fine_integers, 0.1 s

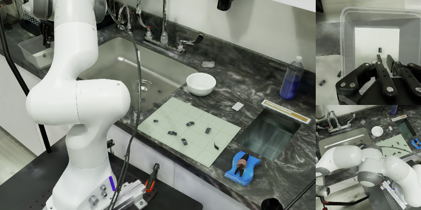R 396 648 70, -25 16 -96, 18 98 11, 19. Camera -439 -544 830, 64 44 -63, 57 -82 1
39566,64782,7020,-2443,-28581,-1996,1870

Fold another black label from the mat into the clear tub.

41859,59733,11459,-2329,-28516,-2055,5417
